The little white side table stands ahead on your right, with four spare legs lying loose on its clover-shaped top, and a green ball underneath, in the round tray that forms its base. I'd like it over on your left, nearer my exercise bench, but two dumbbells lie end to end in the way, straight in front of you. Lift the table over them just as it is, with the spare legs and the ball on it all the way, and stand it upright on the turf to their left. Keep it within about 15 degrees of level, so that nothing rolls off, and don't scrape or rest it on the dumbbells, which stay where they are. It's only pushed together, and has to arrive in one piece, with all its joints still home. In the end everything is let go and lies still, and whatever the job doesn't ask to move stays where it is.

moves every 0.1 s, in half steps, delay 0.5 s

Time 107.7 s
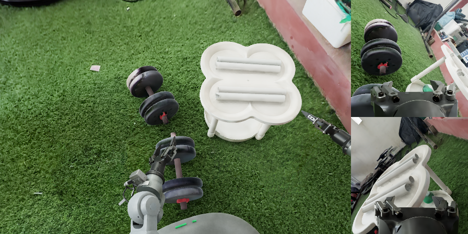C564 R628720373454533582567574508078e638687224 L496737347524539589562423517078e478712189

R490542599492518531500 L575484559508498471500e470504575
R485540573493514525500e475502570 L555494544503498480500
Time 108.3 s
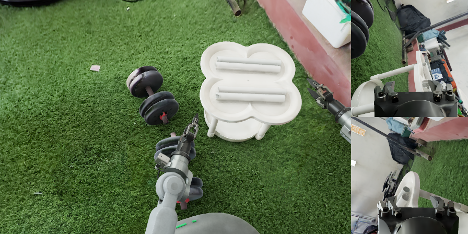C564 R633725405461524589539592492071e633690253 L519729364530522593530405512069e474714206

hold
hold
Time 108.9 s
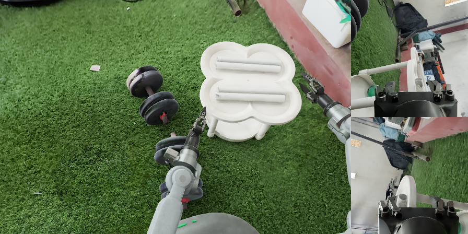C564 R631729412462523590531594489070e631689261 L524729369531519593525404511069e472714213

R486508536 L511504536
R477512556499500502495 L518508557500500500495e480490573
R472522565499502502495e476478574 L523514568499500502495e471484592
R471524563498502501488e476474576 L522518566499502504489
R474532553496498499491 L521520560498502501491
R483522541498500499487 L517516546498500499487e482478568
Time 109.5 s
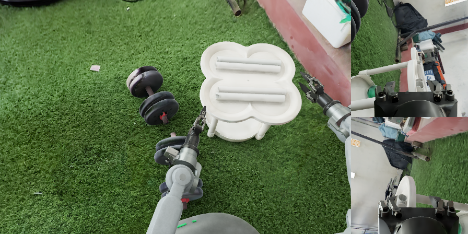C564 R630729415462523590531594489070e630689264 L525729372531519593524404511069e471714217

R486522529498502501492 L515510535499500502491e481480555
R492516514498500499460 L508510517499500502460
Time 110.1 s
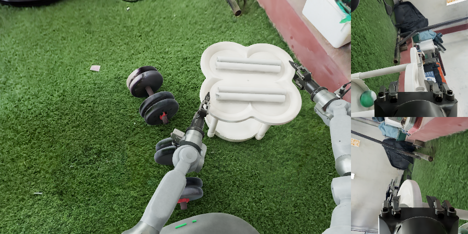C564 R624733431463522590531595489052e622683283 L531732389531519593524404512051e466709238

R498504499498500499479 L502500499500500500480
R498502499500500500479 L501500498500500500480
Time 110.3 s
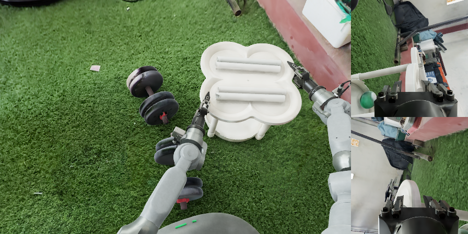C564 R623733431463523590531594489024e621682285 L531732390531519593525404512022e465708240

R500494500 L502492499
R500486500 L502484499
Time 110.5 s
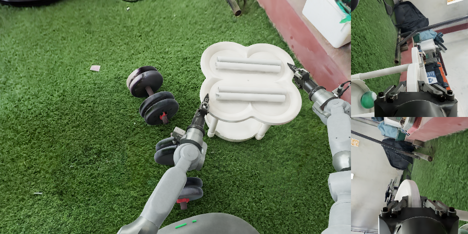C564 R623733431462522590531595489023e621682285 L531732389531519593525404512020e465708240

R500464500 L502462501e467490516
R499440502 L502442501e456486524
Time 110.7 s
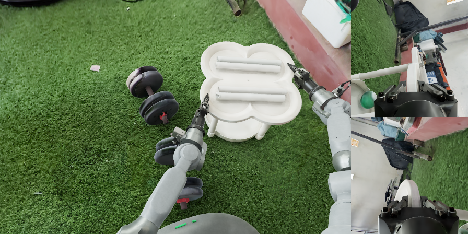C564 R623733431462523590530595489023e621682285 L530732390531519593525404512020e465708240

R501430504e538490473 L505432503
R502426509506500500490e537482479 L507432504
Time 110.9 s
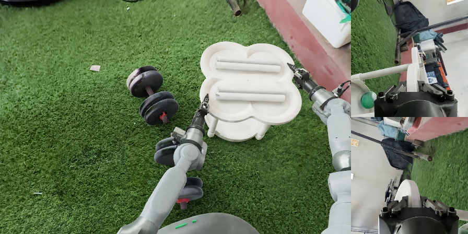C564 R623733431463523590530595489023e621682285 L530732389531520593525404512020e465708240

R500452506 L506456502
R499474504 L503476503e482492512
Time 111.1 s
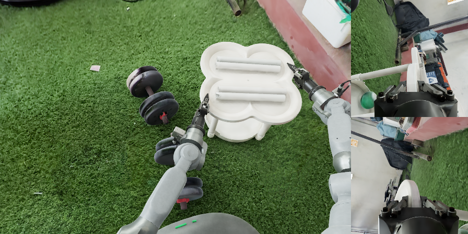C564 R623732431463524590531594487023e622683283 L530731389530521593524404514020e463707241

R499486504 L503484503e485492510
R501484504 L503482505
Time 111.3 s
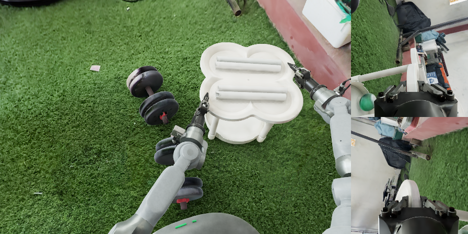C564 R623728430463524590529595487022e625683280 L530726389530521593525404514020e460706242

R501482504 L503482505
R501484504 L503482505
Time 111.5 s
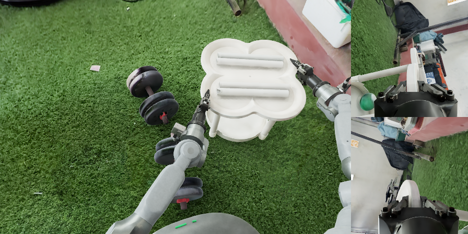C564 R623724431463524590531594488022e627682279 L530723389530521593525404514020e459706243

R499488504 L503486503
R499494502 L502490501
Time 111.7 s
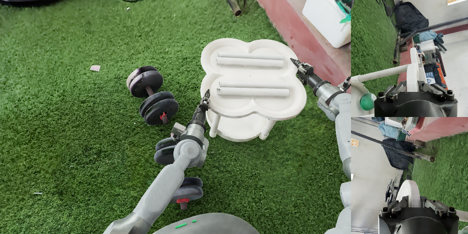C564 R623724431463524590531594487022e627682278 L530723389530521593525404514020e458705244

L502494501
L502496501
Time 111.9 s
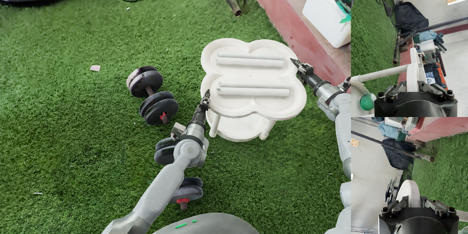C564 R623723431463524590531594488022e628682278 L530722389530521593525404513020e457705244

L502496501
hold
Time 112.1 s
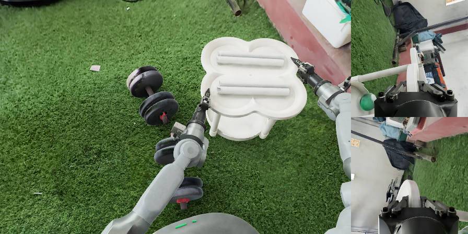C564 R623722431463523590531594488022e628682278 L530722389530520593525404513020e457705244

hold
hold
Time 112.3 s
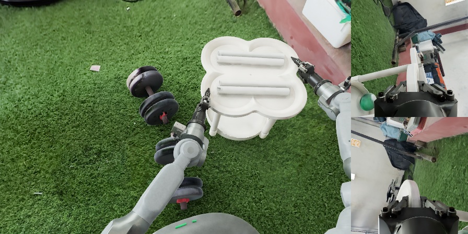C564 R623722431463523590531594489022e628682278 L530721389530520593525404512021e457705244

R500486500 L502486499
R500472500 L501472498
R496448499 L497450497
R490432497 L493436496e463482521
R478406496504498501490e540476473 L482416491502500499490e449478522
R469392494506496502490e545468473 L473402485504498501490
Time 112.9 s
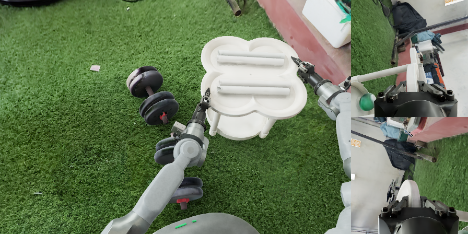C564 R623721431463523590531594488022e628681278 L530720389530520593525404512021e457705244

R449394489505494497490 L460400473504496501490
R436398485503494497490 L444402469502494501490
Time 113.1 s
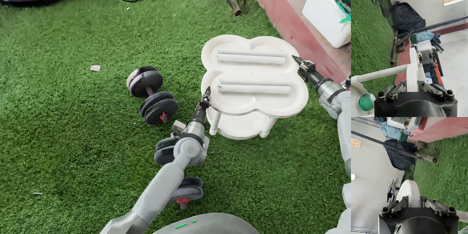C564 R623718431463524590531594488022e630681277 L530716389531520593525404512021e455704245

R416402480504492499490 L427408462502494499490
R409406478504492499490 L420416458504494499490
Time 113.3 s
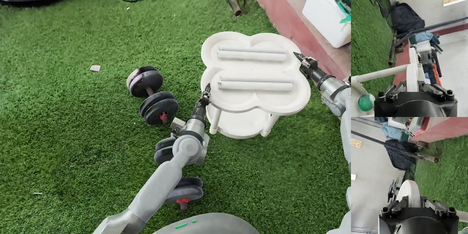C564 R621709431463522590529595488022e633679274 L529707389531519593524404512021e451702247

R397426475504492499490e515486491 L409432453504492499490e433488464
R391436475504490499490e509488496 L406444448502490501490
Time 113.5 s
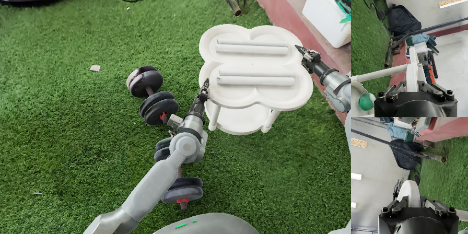C564 R617699430461522590530595490022e636677272 L525698386529518594525404511021e446701247

R385456472502490499490 L401460445500490500490
R382462471502490499490 L397466446502490501490
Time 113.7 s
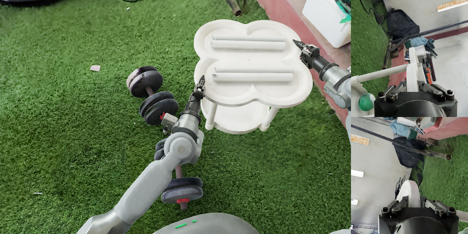C564 R609689428460521589530595492021e638676270 L519688383528518594525404511021e441700245

R375474471502490499490 L391478444502490501490
R373482470502490501490 L391484444500490500490e456496410
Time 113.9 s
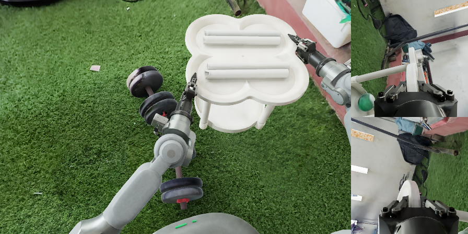C564 R599681426457519588530595494021e639676269 L510681378525516595524403509021e434698242

R373492470502490501490 L389494444500488500490e464496403
R373498470500488500490 L389500444500488500490
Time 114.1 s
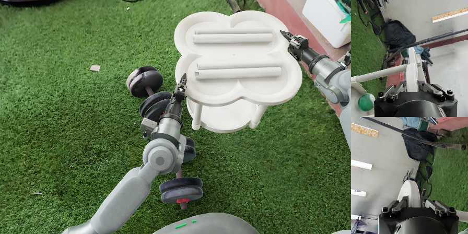C564 R588676423455519587531595495021e639675269 L501676373522515596524403510021e428697237

R371502470500488500490e447542521 L388502445500488500490
R371502470500490500490e440546521 L388502445500488500490
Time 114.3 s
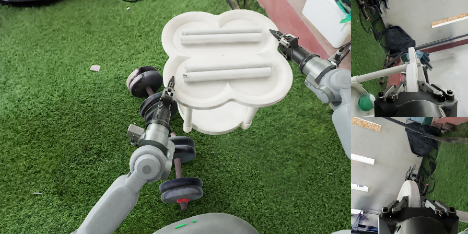C564 R576672421452518586531595497021e638677269 L490673367520514597524403509021e422696230

R369502469499490502490 L386502445500488500490
R369500469499490502490 L386502445499488502490e470456397
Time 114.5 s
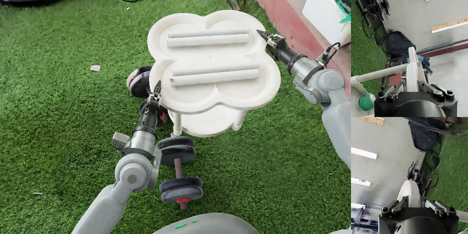C564 R564671418449517584531595499021e635679271 L480672361516514598524403510021e417694221

R369500469499490502490 L386502445499488502490e478452397
R368502469500490500490 L386504445498488501490
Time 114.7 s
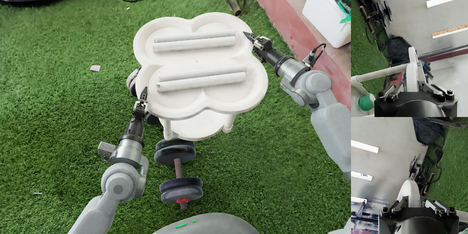C564 R552671415446518582532595500021e631683273 L469672356513514598523403511021e412692211

R368502469500490500490e423534525 L386504445498488501490
R368502467500490500490e418532522 L386502445499488502490
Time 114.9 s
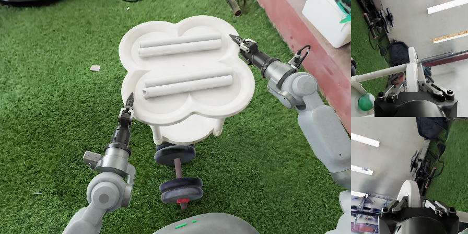C564 R539671412443518580531595501021e625686275 L459672350510513599522403511021e408687201

R368502467499490502490 L386502447499488502490e514458409
R368500469499490502490 L386502447499488502490e531478413
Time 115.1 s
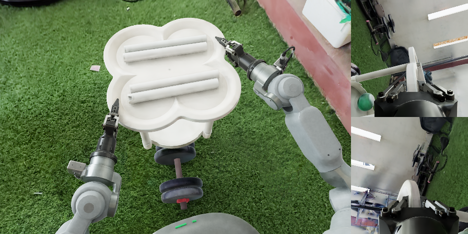C564 R527671409441518579531595502021e620689278 L449672344507513599522403511021e405682191

R366504466498488501490 L384506444498488501490
R364508466498488499490 L384508444498488501490
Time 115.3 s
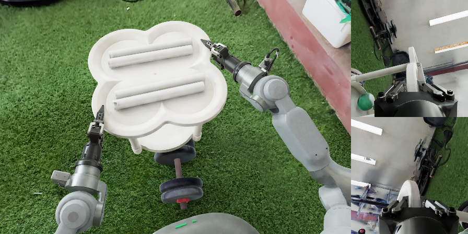C564 R514671406438518577532595503021e613691281 L438672339504514599521403513021e403675181

R366516466500490500490e410516511 L384518446498488501490
R367524465500490500490e411514507 L384526446498488501490e553512450
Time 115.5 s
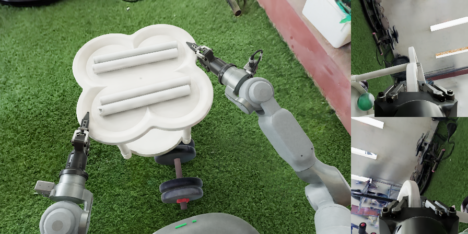C564 R502671403436517575531595504021e606694283 L428672333500513599521403513021e404671172

R367538465498490501490 L384538446498486499490e551516458
R369542465498490499490 L386544447500486500490
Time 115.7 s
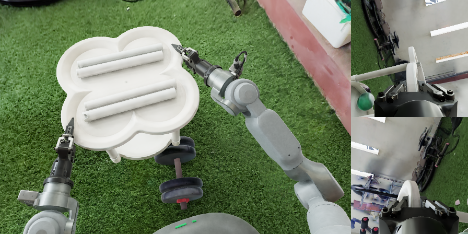C564 R486671399433517572530595506021e597695286 L415672326497513599521403514021e408669162

R375556465498490499490 L392558448498488499490
R379564464498490499490 L397568450496488501490
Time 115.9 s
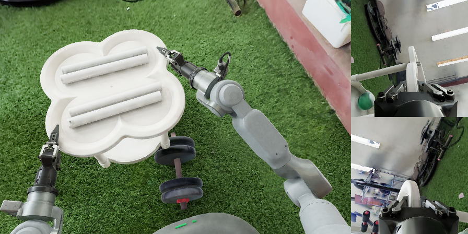C564 R477671397431517570531595507021e591696287 L408673323495513599521403514021e412669158

R389580466498490499490e452492508 L405584452496488501490
R397586468500492500490e458488511 L410592455496490499490e521518497
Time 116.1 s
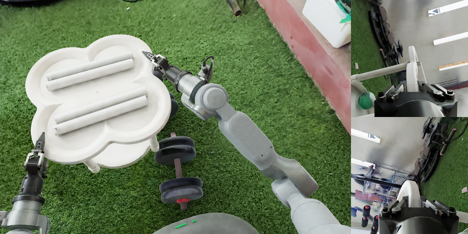C564 R464675394429517568530595508021e583697288 L398675318491513599520403514021e417670154

R412602472501492498490 L423610461496492499490e517526505
R422610473499492498490 L431614465496492499490
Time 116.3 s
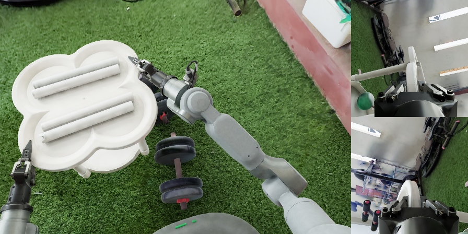C564 R453679391427517566530595508021e576697288 L388680313488512599520403514021e420671151

R439618480499494498490 L445620473496492499490
R453622481 L454624477496494499490
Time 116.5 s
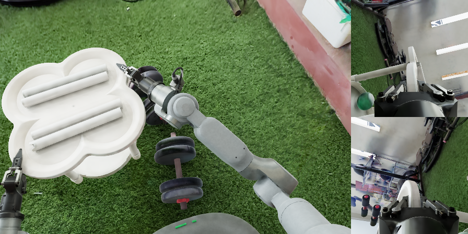C564 R442686389425517564529595509021e571697289 L380686309485512598520403515021e422672150

R471616484e473496499 L469616484496494499490
R483604487e479492503 L478604488e513538528
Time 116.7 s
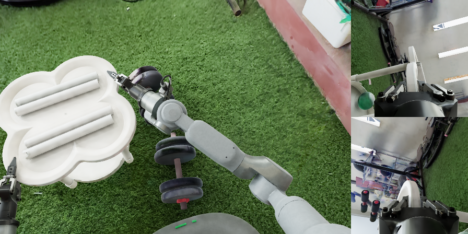C564 R432698386423516562528595510021e566696289 L372699304483513598520403516021e424674150

R488576491 L486580492e514534524
R490560491 L485564494
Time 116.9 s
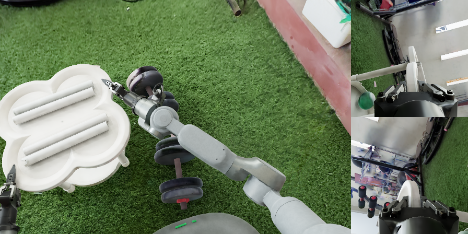C564 R428706386422516561528595511021e563697288 L369707303482512598520403516021e424676152

R490540491 L485544494
R492530492 L487534493
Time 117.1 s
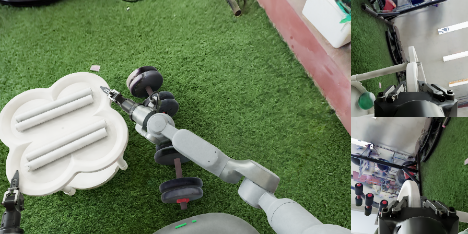C564 R426718385423517561528595510021e560697287 L367718302481513597519403517021e425680154

R490522491 L487528493
R491522494 L489528495
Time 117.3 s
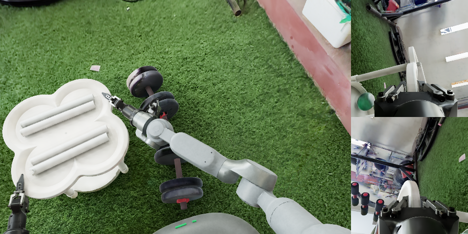C564 R425726385423517561529595510021e558696288 L367726302481514597519403517021e426683156

R491514494 L489518495
R492508492 L489512493
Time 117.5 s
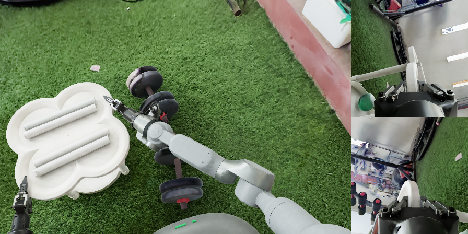C564 R425730385423517561529595510021e557695288 L367730302481514597519403517021e427685158

R492506490 L490512491
R492506490 L490512491
